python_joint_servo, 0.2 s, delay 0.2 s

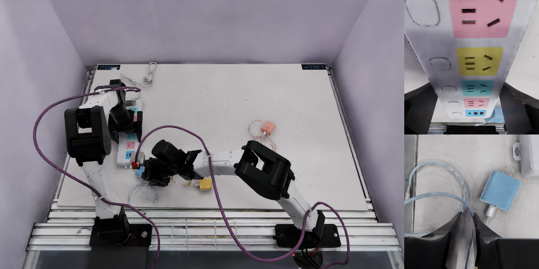R joints 65 127 83 4 -21 -15, 184 224 37, -3 80 -60, 100 2 -3, 13. L joints 5 122 89 -57 1 1, 365 331 23, 0 -3 -100, 7 -100 3, 80. Camera -179 11 962, 52 3 -86, 1 -100 -3
right.servo_j([1.142, 2.221, 1.455, 0.065, -0.366, -0.254])
right.gripper.move(0.013)
left.servo_j([0.088, 2.135, 1.560, -0.993, 0.025, 0.011])
left.gripper.move(0.080)

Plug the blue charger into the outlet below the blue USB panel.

right.servo_j([1.148, 2.191, 1.450, 0.083, -0.346, -0.250])
left.servo_j([0.090, 2.141, 1.569, -0.994, 0.027, 0.018])
left.gripper.move(0.063)
